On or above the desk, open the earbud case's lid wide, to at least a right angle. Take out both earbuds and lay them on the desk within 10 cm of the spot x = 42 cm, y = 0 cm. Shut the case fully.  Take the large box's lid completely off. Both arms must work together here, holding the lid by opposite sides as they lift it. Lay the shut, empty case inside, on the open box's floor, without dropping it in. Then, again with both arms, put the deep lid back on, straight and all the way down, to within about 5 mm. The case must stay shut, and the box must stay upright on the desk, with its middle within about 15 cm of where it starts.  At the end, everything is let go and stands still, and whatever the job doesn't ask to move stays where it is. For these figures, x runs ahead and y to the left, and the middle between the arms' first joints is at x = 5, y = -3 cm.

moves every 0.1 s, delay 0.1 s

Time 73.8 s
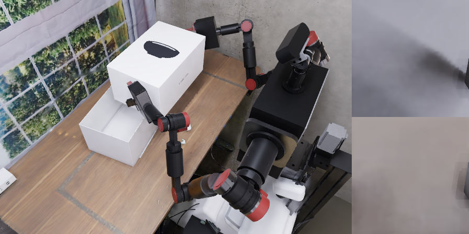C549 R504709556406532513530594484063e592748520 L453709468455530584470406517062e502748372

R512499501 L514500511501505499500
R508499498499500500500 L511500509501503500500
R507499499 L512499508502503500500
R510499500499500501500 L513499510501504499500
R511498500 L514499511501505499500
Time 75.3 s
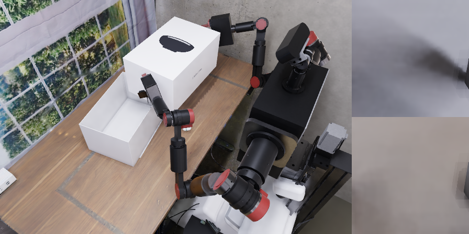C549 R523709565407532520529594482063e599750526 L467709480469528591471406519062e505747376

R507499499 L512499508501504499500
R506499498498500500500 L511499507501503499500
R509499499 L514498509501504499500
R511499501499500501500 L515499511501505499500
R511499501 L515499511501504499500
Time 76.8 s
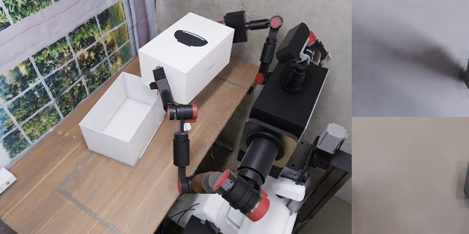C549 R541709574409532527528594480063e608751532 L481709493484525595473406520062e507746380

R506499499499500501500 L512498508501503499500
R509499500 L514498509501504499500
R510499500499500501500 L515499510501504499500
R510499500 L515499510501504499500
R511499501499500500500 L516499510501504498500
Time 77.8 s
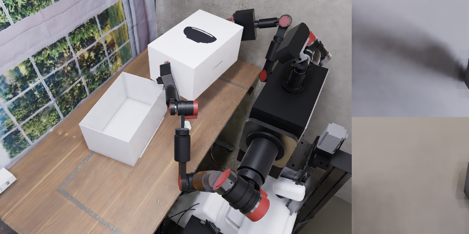C549 R552709579410532531527594479063e613751536 L489709500493523597474406521062e507745382

R510499501 L516499510501504499500
R510499501499500500500 L515499510501504498500
R510499501 L516499511501504498500
R506499499499500501500 L513498508501503499500
R506500499 L513499507501503499500
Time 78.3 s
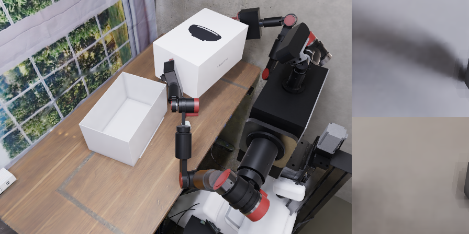C549 R559709582411532533526594479063e617751539 L494709505498522597474406521062e508744384

R509502500 L514501509501504499500
R510503501498500501500 L516502510501504498500
R510503500 L516502510501504498500
R510502500499500500500 L516501510501504499500
R505501499 L512500507500503499500
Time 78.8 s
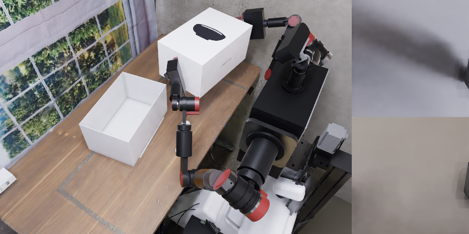C549 R565710585412532535526594479063e620752539 L499711509503521598475406521062e509744385

R503505498 L510504506
R503510497499500501500 L510509506501503499500
R503512497 L511512505501503499500
R503512497 L511511505
R502510497 L510510505500502499500
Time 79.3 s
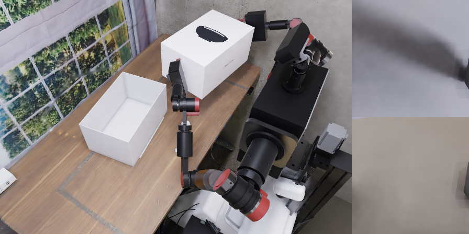C549 R569714587413532537526594478063e623754535 L502715511506521598475406522062e509744385

R501510497 L508510504
R500512496 L507511503501502499500
R499513495 L508512503
R499513495 L507512503
R500512496 L507513503500502499500
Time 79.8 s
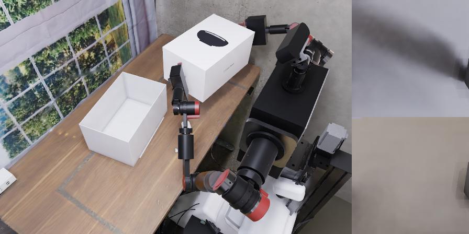C549 R571722588413533538526594478063e626758528 L503722513508521597475406522062e511747383

R499509495 L507509502
R499509495499499501500 L507509502
R499511495 L506512502
R499513495 L506513502501502498500
R499512496 L507512502
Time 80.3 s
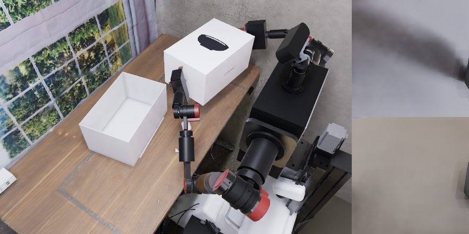C549 R573728589414533538526594478063e628760520 L505729514509521597475406523062e512748381

R499512496 L507512503
R499509495 L506509502
R499509495 L506509502
R499511495 L506511502
R499512495499499501500 L506512502
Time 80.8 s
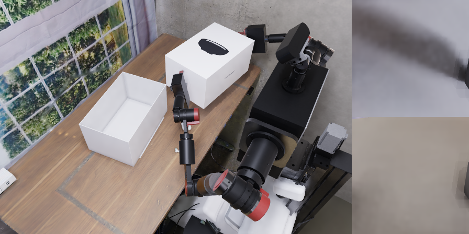C549 R574735589414533538526594478063e629762514 L506736515510521597475406523062e513750379

R499512496 L506512502
R499512496 L506512502
R498508495 L506509502500502499500
R498509495 L506509502
R499511496 L506511502
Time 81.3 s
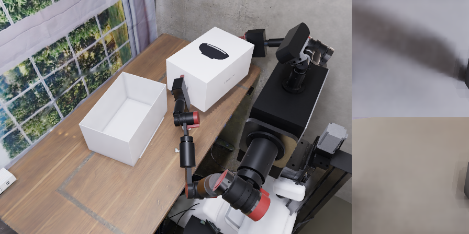C549 R575742590414533539526594477063e630762509 L507743516511521597475406523062e514751377

R499512496 L506512502
R499511496 L506512502
R499511495 L506512502e507503500
R498509495 L505508502e507502501
R498509496 L505508502
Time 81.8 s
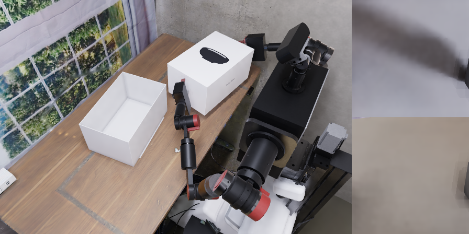C549 R577749590414534539526594477063e631763504 L508750516512521597474406523062e515752376

R499510496500499501500 L505511503
R499512496 L506512503
R499512496 L506512502
R499511496 L506512502
R498508495 L505508502
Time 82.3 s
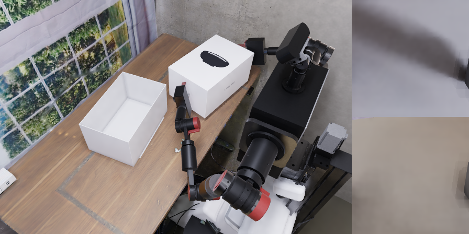C549 R578755591415533540526594477063e632763500 L509756517512521597475406523062e516753376

R497508496 L503508501
R497509497 L502510500
R497510497 L502510499
R497510497 L501510499
R497510497 L501510500
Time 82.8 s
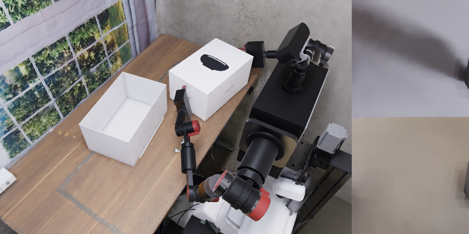C549 R578761591414533539526594477063e632763498 L509762517512520597475406523062e515753375

R497509498 L500509500
R498505498 L501505500
R499501500 L499501499e504501501
R499501503 L496501498e502501500
R500501504 L496501497
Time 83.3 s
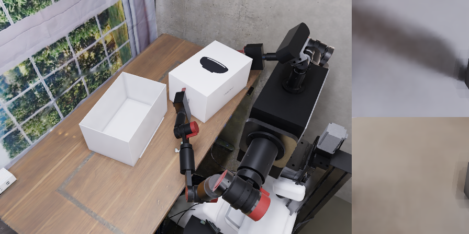C549 R578765591413533537526594477063e632763498 L509765517513520597475406523062e514753374

R501501504 L496502497
R501501503 L497502498
R502500503 L497500497
R504500504 L496500496
R504500504 L496500496
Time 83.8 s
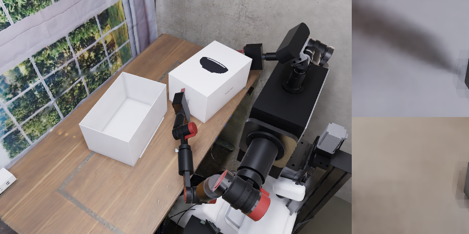C549 R577765592412532535526594477063e632763499 L508765516514519597473406522062e512753373

R503500503 L497500497
R503500503 L497500497e503502499
R502499503 L497500497e504502499
R502499503 L498500498
R502500502 L498500498
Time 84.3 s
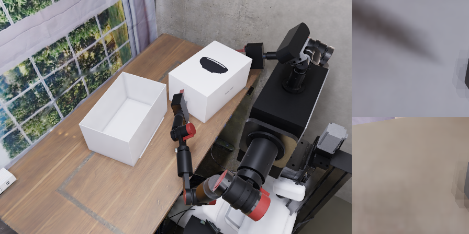C549 R579765593412532535526594477063e634763501 L507765514514520597474406523062e512753372

R502500502 L498500498
R502500502 L498500498
R502500503 L498500497
R502500503 L498501497
R502499502 L498501498
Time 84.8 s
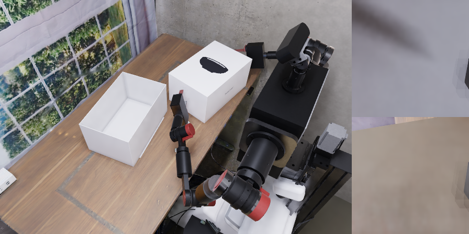C549 R580766595412532535526594477063e634763503 L506765513514519597474406523062e511753370

R502499502 L498500498
R502500502 L498500497
R502500502 L498500497
R502500503 L498500498
R501500502
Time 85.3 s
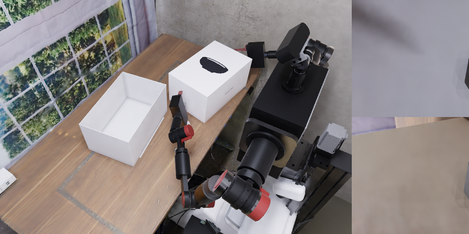C549 R581765596412532535525594477063e635763504 L505765512514519597474406523062e510753369

hold
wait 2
L501502496497504507500
L502505493494508513500
L501506492494509514500
L502506492494509514500
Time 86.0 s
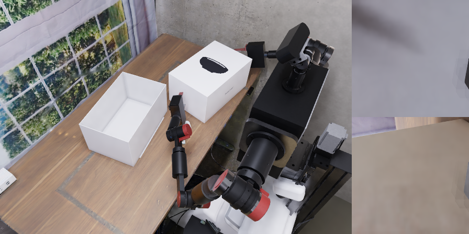C549 R581765596412532535526594477063e635763504 L505767509518527595487405529062e506751369

L502506492493509515500e491493503
L502505491493509515500e495495505
L502505491494508514500
L502506492494508514500
L502507492493509514500
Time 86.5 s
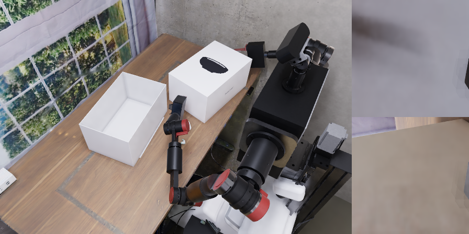C549 R581765596412532535525594477063e635763504 L507770505524544586519411541062e499747370

L501505492493509514500e499495509
L501505492494508514500e505498510
L503506492494508514500
L502506492493509515500
L502505492494509514500e504497511
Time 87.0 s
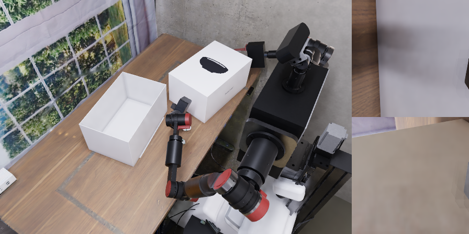C549 R581765596412532535525594477063e635763504 L508774500523562575549426546062e496743374

L502505492494508514500e510501511
L503506492493508514500
L501505492494509514500
L501505492494508514500e510500511
L501503495496504508500e518507509
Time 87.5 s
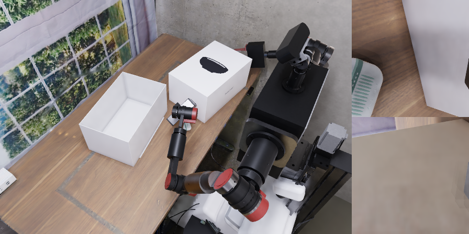C549 R581765596412532535525594477063e635763504 L509777495516576563574449543062e497740380

L503503496497504506500
L502504494496506510500
L501503495496505509500e514503509
L500503496496505508500e519506509
L503504495496505507500
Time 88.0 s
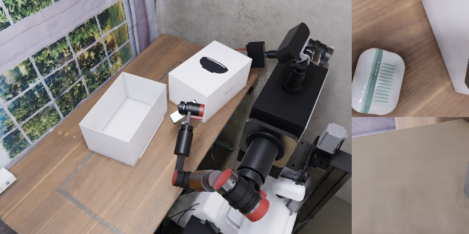C549 R581765596412532535525594477063e635763504 L510779492508582556586465538062e503741384

L502503496497504507500
L500502496497503506500e515504506
L500502496497504506500e520506507
L502503497497504506500
L502503497497503506500
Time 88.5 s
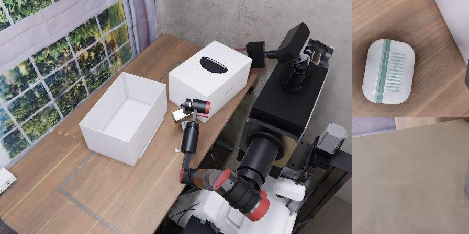C549 R581765596412532535525594477063e635763504 L510780490502586550592479533062e509743387

L501503496497504507500e514504504
L500502497498503505500e519506504
L502502497498502504500
L502502496497503506500
L501503496497504506500
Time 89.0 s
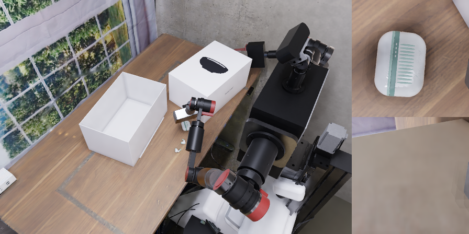C549 R581765596412532535525594477063e635763504 L510781489496588547595489529062e514743389

L500502497497504506500e518504504
L500501498498503505500e523506504
L502501499
hold
hold
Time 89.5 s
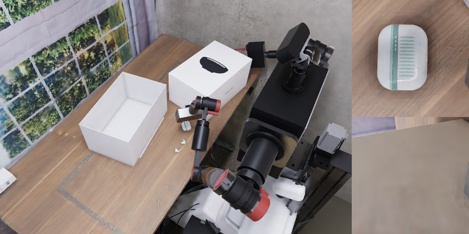C549 R581765596412532535525594477063e635763504 L512782487491590544597499523062e519744391

hold
L499506499
L498512499
L498513499
L498512500500501500500e513506498
L498513500e516506498
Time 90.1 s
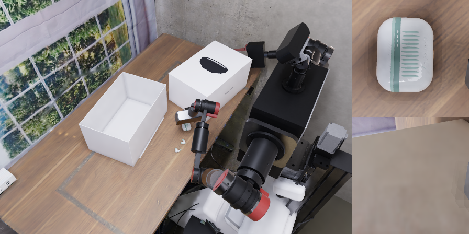C549 R581765596412532535525594477063e635763504 L510786487490590543597500522062e520746389

L500512500
L499511502
L498511504
L498510504
L499510504e509500503
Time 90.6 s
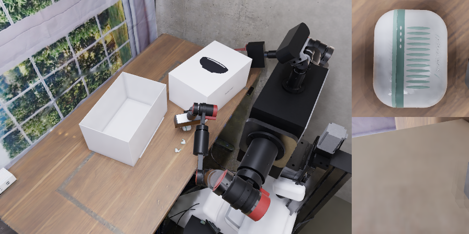C549 R581765596412532535525594477063e635763504 L510792488491590543597499522062e523747389

L500506503e511501502
L501505503
L499508503
L499506503
L500502501
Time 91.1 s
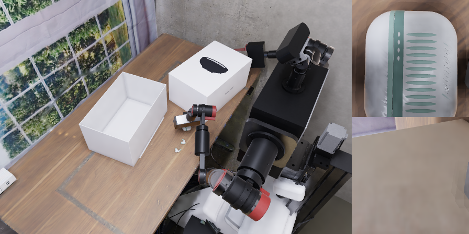C549 R581765596412532535525594477063e635763504 L509797490491590543597499522062e526747390

hold
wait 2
L500500500500501500494
L500500500500501500494
L500500500500500500488
L500500500500500500488
